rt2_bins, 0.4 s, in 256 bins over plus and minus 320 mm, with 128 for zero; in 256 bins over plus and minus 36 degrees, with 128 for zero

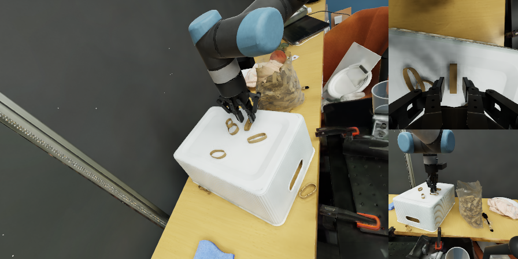R 593 20 194, 0 0 -100, -100 -7 0, 29. Camera 295 380 577, 70 -43 -57, -71 -52 -48

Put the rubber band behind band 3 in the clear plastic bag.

0 128 128 127 128 128 128 168
